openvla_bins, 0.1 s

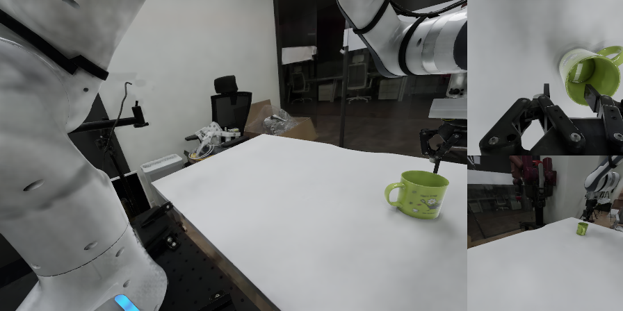R 503 37 430, 15 91 38, -67 -18 71, 53. Camera 399, -15 -91 -38

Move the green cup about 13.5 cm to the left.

128 128 128 128 128 128 154
